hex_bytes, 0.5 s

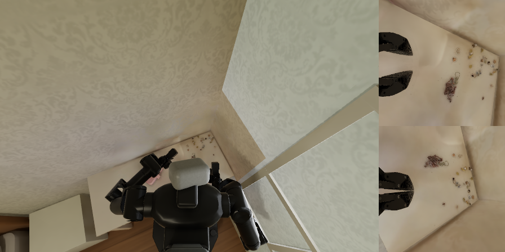R 189 1350 372, -3 79 61, 100 0 6, 0. L -85 1378 449, 37 86 36, 62 7 -78, 33. Camera 1430, 2 88 48, 100 -2 0

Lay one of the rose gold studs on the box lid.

800800800800800800FFFA5A7F399A9BA8E6522A6A
